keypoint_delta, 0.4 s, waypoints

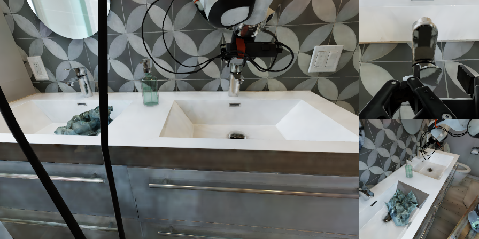R 220 115 726, 7 74 66, -99 -2 13, 56. Camera 272, -2 44 90, 100 4 0

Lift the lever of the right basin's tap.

R508509504506496502506498504
